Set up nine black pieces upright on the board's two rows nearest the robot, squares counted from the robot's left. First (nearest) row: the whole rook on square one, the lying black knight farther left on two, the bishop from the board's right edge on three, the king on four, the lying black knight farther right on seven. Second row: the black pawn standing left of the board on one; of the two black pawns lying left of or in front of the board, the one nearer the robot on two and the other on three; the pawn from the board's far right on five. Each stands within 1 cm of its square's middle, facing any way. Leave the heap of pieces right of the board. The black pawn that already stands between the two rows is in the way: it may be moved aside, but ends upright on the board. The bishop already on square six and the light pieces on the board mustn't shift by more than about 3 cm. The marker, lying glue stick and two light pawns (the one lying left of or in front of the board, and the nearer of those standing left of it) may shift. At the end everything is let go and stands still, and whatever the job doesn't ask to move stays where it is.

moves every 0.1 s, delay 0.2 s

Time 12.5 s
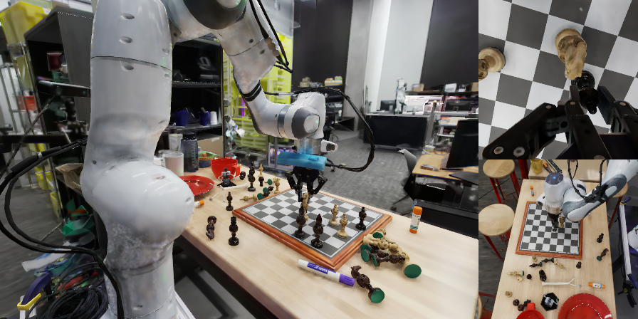C515 R554584432500600500418500557021e477460362

R498500499
R498500499
hold
hold
R499500499500499500528
R500500499500499500528
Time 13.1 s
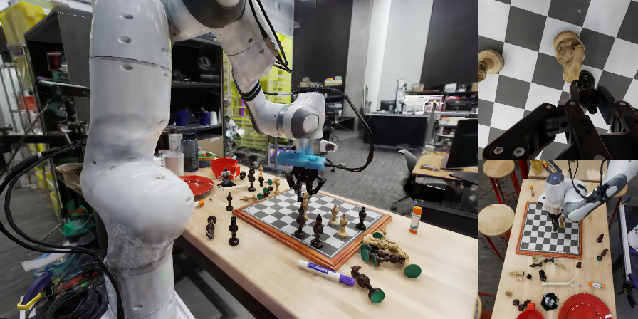C515 R553584432500600500418500557021e477460361

R500499499500500500528
R501498500500500500520
R503491502500500499508
R504485503
R504469502
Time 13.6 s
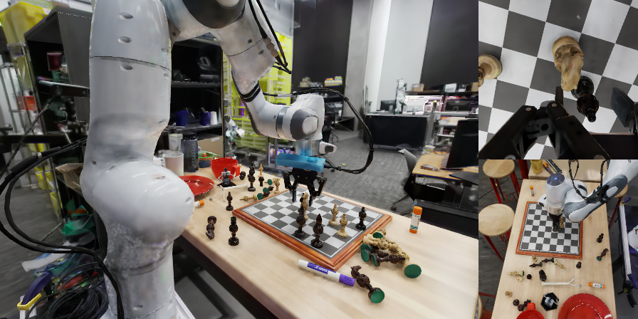C515 R552585431499600500418500557049e476460361

R504454502
R524453488
R545459474
R567471457
R582482446
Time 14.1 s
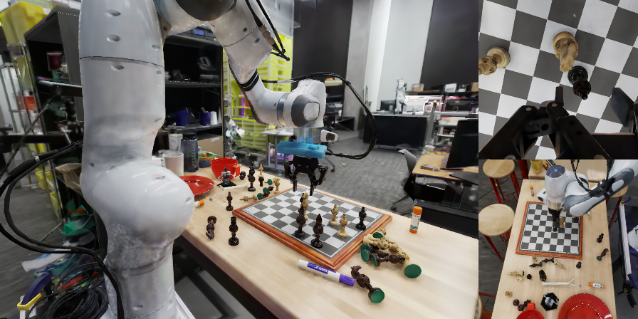C515 R553574430500600500417499556048e474458358

R586489445
R585494450
R569504466499500501500
R555512478
R536518492
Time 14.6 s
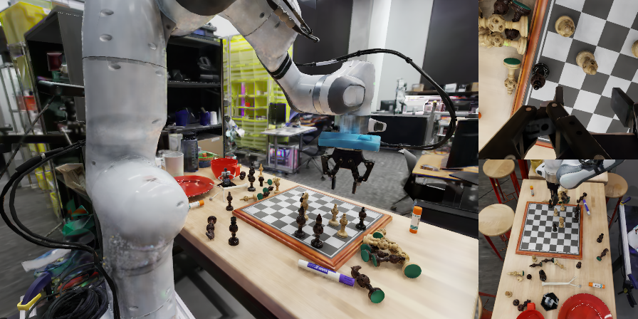C515 R578566410501600501417500556048e478459355

R523520499
R516514502
R514508502
R514503502
R514501502
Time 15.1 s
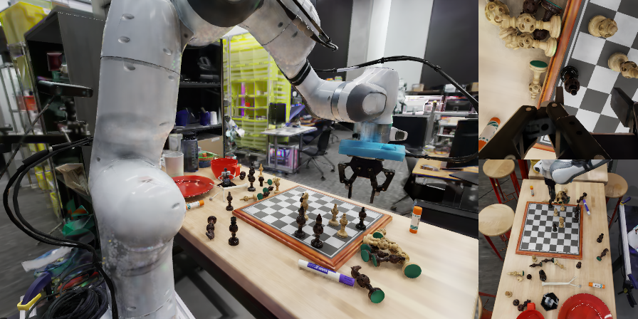C515 R586571405499600500417499556048e485462358

R512502502
R509503500
R506503499
R503502498
hold
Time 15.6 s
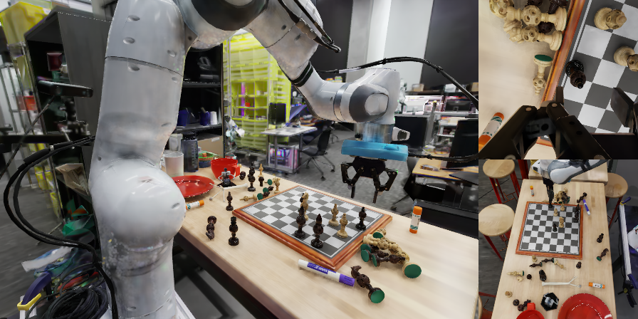C515 R589571406500600500417500556048e487463359

hold
R498498500
R498498500
R498498500
R498498500
R498499500
R498499500
R498498500
R498499500
R498499500
R498499500
R498499500
R498499500
R498500500
R498500499
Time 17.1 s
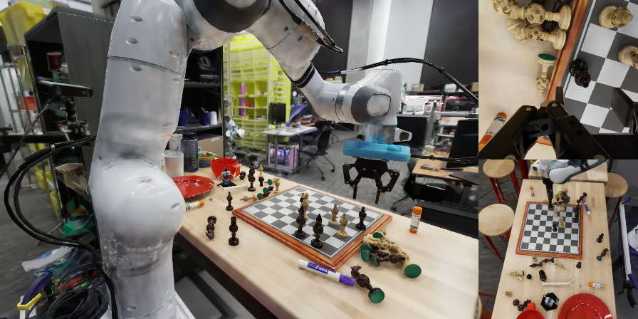C515 R590571406500600500417500556048e488463359

R497501499
R497501499
R498504499
R498507500
R499516500
R501525501
R502530501
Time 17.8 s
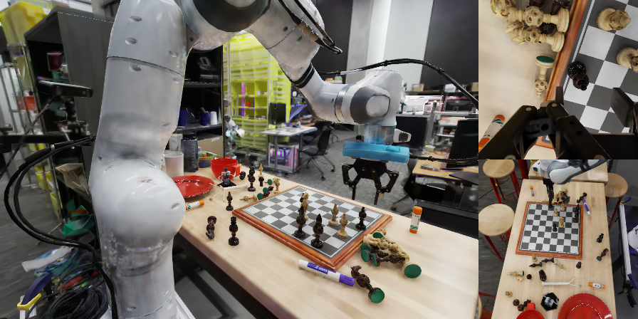C515 R589572406499600500417500556048e488463359

R504532502
R506529502
R507525503
R507518503
R507513503
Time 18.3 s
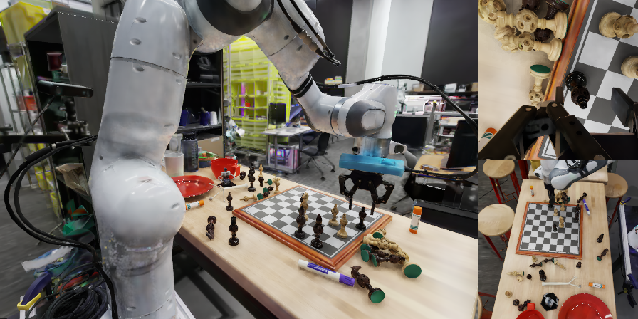C515 R587580405500600500417500556048e489464360

R507509503
R507507503
R507507503
R507507502
R506506502
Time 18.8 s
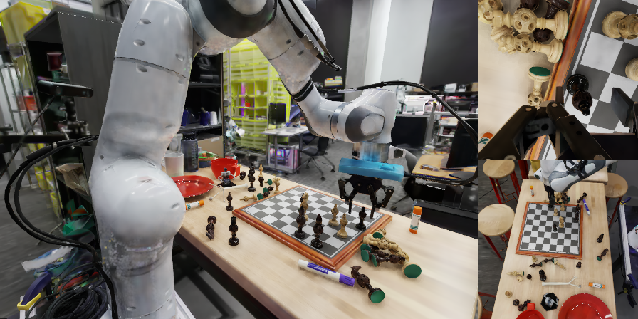C515 R588583405500600500417500556048e490465361

R505505501
R504502501
R504500501
R503498501
R502498500
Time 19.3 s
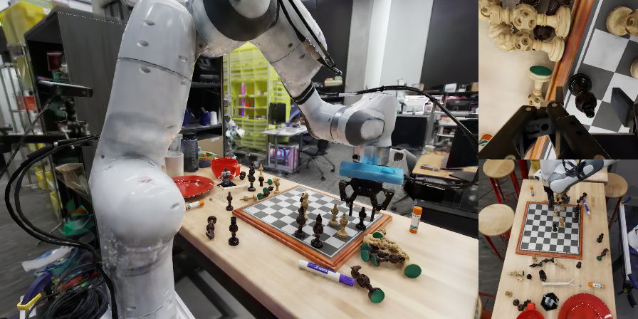C515 R589585406500600500417500556048e491466362

hold
hold
R498500500
R498500500
R498500500
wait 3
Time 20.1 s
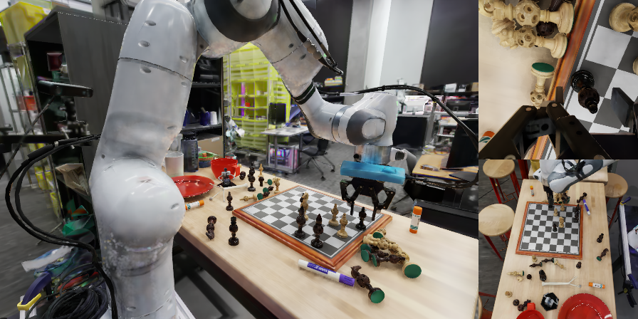C515 R589585406500600500417500556048e492466362

hold
hold
R500499500500500500460
R500499499500500500460
R500499499500500500460
R500499499500500500467
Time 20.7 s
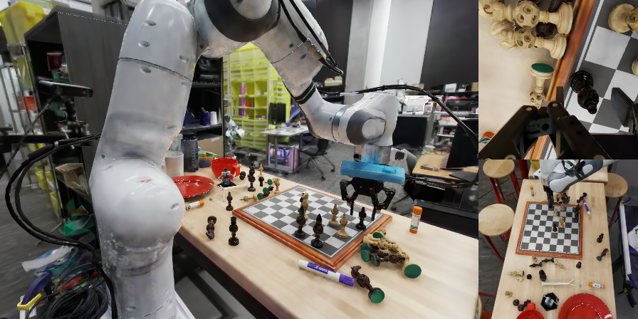C515 R589585406500600500417500556040e492466362

R499499500500500500480
R499499500500500500480
R499495500500500500480
R499490500
R499472500
R499455500
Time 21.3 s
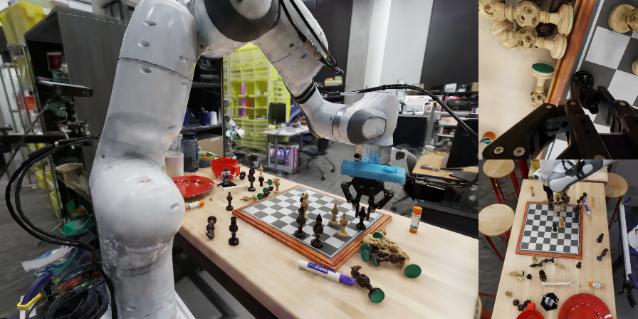C515 R589584406500600500417500556020e491466362

R498429499
R497410497
R482405496
R468409496
R442434497497502498490
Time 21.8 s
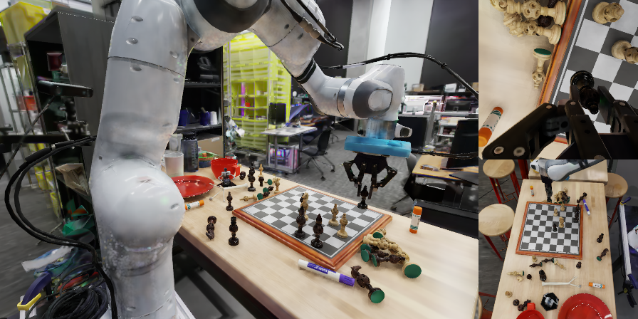C515 R589565408498600502417497555020e486463358

R421457501496502497490
R406485503496502497490
R398505501496502497490
R408531496497502497490
R423551493498503496490
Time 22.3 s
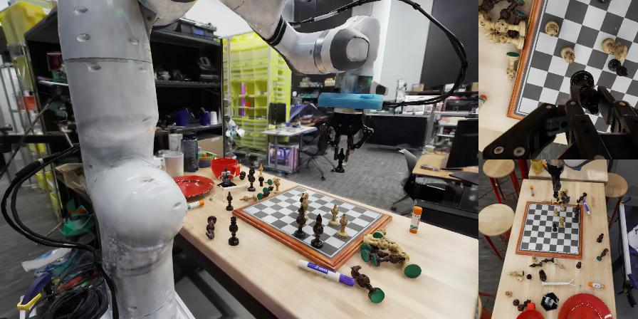C515 R567542412497600502417496555020e470456349

R452571490498503495490
R474583489498502495490
R490577490498502496490
R498566492498502496490
R501547496498501497490
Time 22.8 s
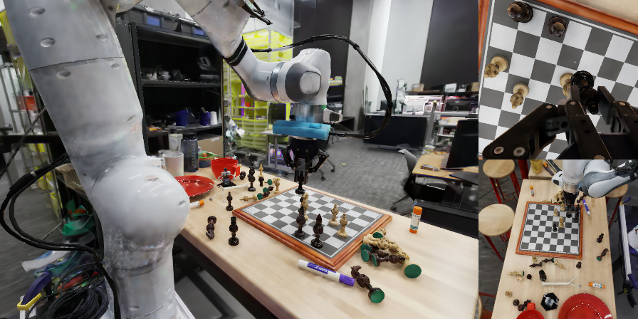C515 R544562413497600502417497556020e458454342

R503532498499501497490
R503517499499501497490
R502508499499501497490
R501503499499501497490
R501502499500501497490
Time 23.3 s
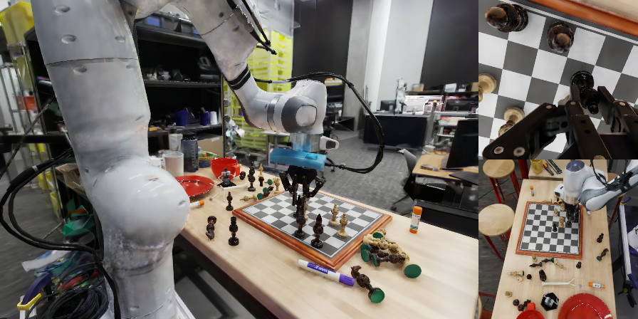C515 R544578411497600501418497557020e463455346

R501502499500501497490
R501502499499501497490
R499502498
R499501498
R499500498
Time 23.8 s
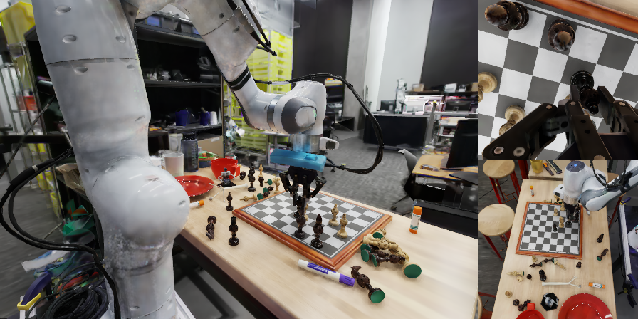C515 R544578412499600501418498557020e464455347

R500499498
R500499498
R500498498
R499498499
R499498499
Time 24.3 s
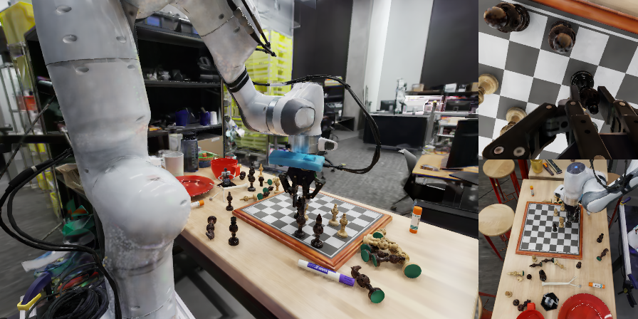C515 R544579411500600500418500557020e464455346

R499498500
R499498500
hold
hold
hold
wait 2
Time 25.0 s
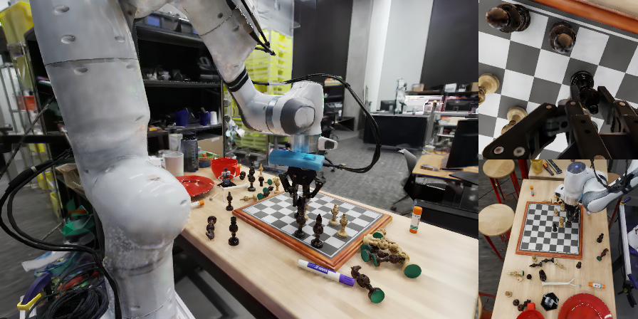C515 R544578411500600500418500557020e463455346

hold
R499503500
R499506500
R500511500
R501515500
R502517501
R503518502
R504516503
R505514504
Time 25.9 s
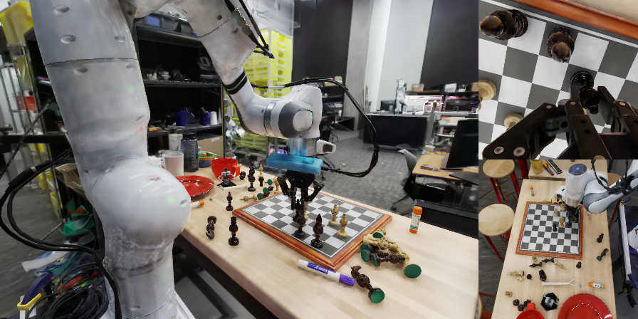C515 R543581410500600500418500557020e463455346

R505511504
R505509504
R505507504
R505507504
R505507504
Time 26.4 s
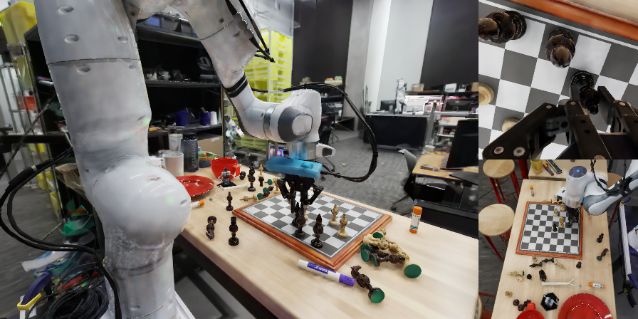C515 R543583410500600500418500557020e464455347

R505506504
R504505504
R503502503
R503500503
R501500502
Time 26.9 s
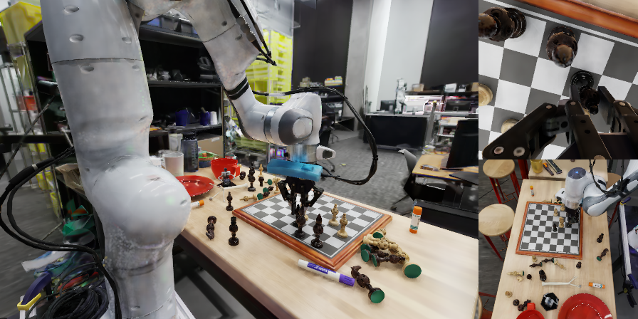C515 R543584410500600500418500557020e466455348

hold
hold
hold
hold
R498499500501500501528
R498499500501500501528
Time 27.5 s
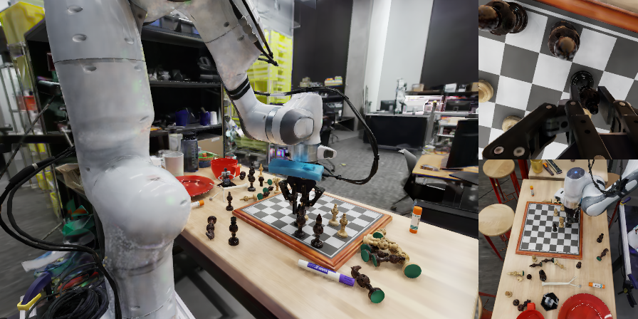C515 R544584411500600500418501557020e466455349

R498499500501500501528
R498499500501500501521
R498493500501500501509
R499488499
R499469499
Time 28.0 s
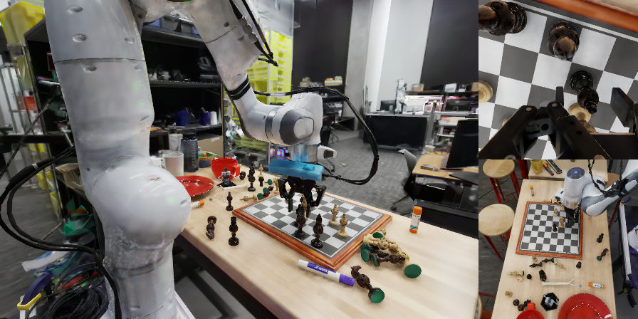C515 R544585411500600500418500558048e466455349

R499450499
R494437511
R488431522
R477443548
R468458569
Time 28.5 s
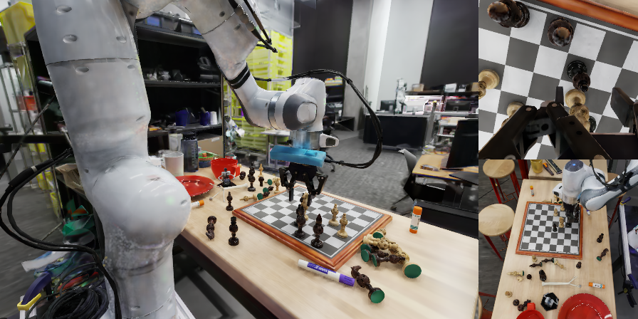C515 R544573413499600500418499557048e463455347

R463474584500501499500
R464485589
R468493592
R472497593
R475498594498501501500
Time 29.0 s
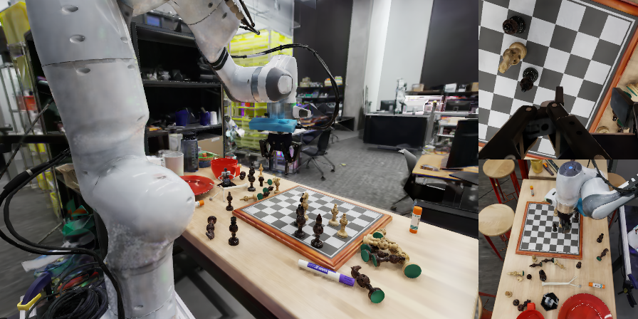C515 R531559440501600502417500555048e461455349

R476497594
R478496591
R481495588498502498500
R489501570498502497500
R495507554498502497500
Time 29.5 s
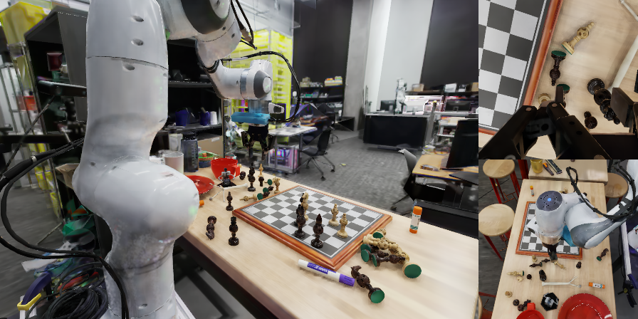C515 R516557475497600502416497555048e469460367

R504512531498502497500
R509513515498502497500
R512507505498502496500
R511501501499501496500
R511496500499501496500
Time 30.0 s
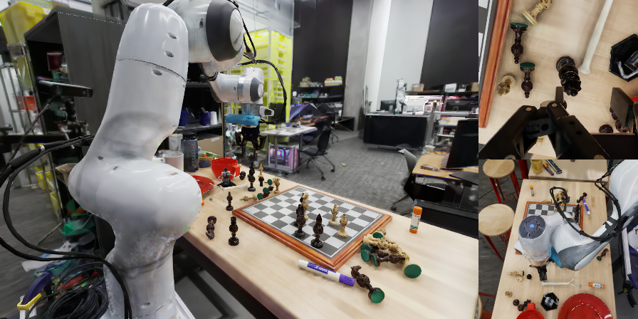C515 R511562492496600501416496555048e475467380

R510495500499501496500
R510496499499501496500
R510497499499501496500
R508498499499502497500
R505498499
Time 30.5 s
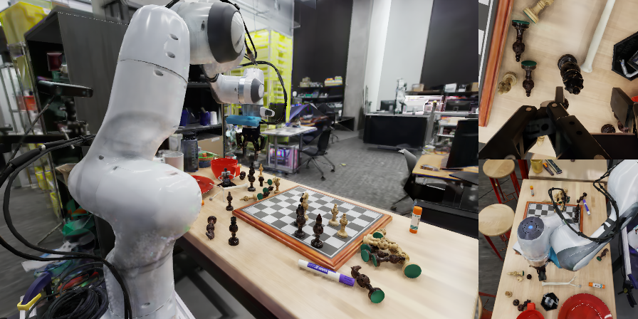C515 R512562492497600501416497555048e475468381

R503499499
hold
hold
hold
hold
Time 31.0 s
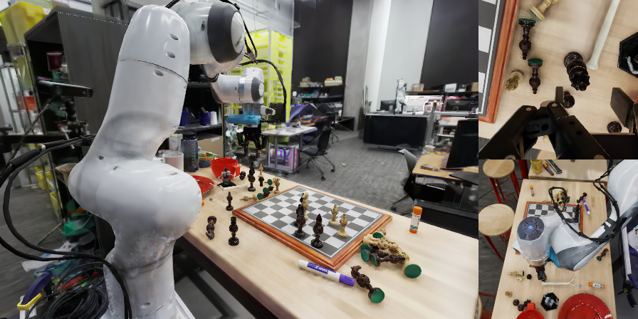C515 R513561492500600500417500556048e475468381

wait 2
R499505501500500500506
R499509501500500500506
R500521501500500500506
R501532502
R501537502
R500539501
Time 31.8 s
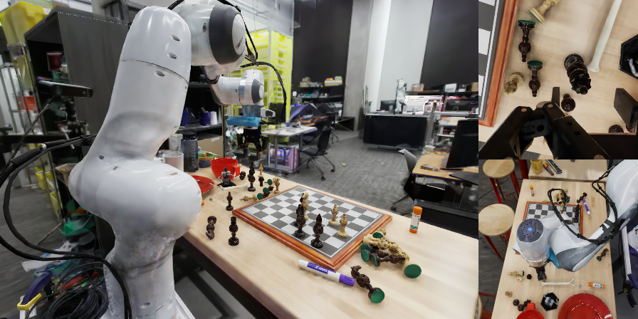C515 R513564492499600499417500556055e476469382

R500532499
R500524498
R500514498
R500508498
R500504498
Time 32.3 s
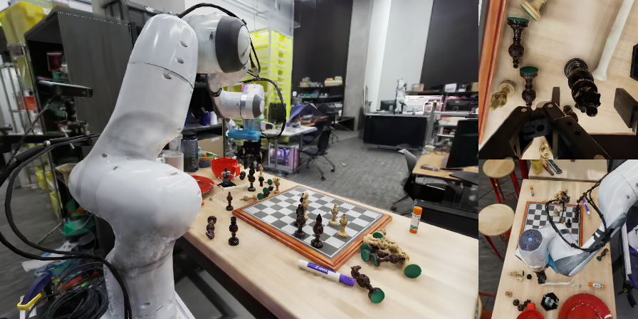C515 R513576493498600498417500556055e478472385

R500502497
R500502497
R500502497
R500501497
R500500496
